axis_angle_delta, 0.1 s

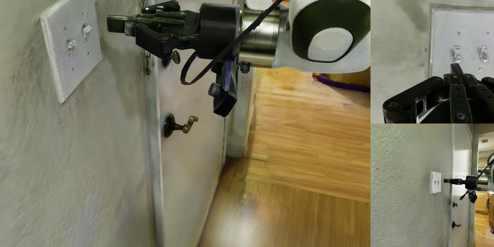R 663 -28 513, 94 33 4, -33 94 -3, 0. Camera 340 442 770, 33 -72 -61, -91 -42 0

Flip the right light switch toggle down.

position: 0.1 1.6 1.7; rotation: 0.98 0.07 0.18 1.4; gripper: 0.0
